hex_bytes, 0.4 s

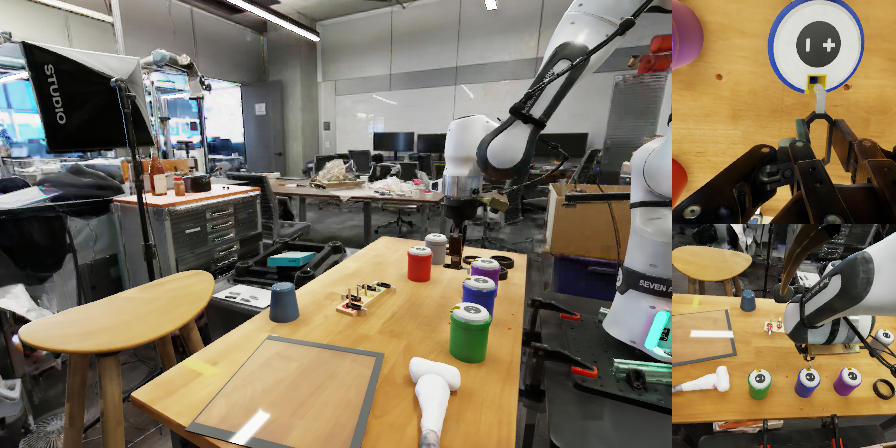R 293 290 799, 0 100 0, -43 0 -90, 19. Camera 426, 0 23 97, 100 1 0

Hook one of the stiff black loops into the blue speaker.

7FD7FC890800800800FFF
